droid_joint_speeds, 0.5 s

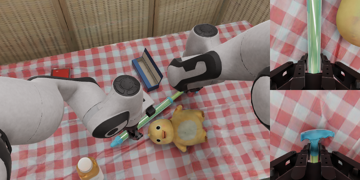R joints -9 28 5 -123 -5 151 18, 570 -277 27, 1 0 -100, -89 -46 -1, 17. L joints 19 33 -46 -132 47 147 -46, 434 -14 26, 1 1 -100, -89 -46 -1, 26. Camera 117 31 867, 50 -11 -86, -22 -98 0

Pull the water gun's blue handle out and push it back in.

[-0.01, -0.11, 0.01, -0.01, 0.02, -0.11, -0.02, 1.00, 0.14, -0.11, -0.17, -0.03, -0.15, -0.08, 0.10, 1.00]
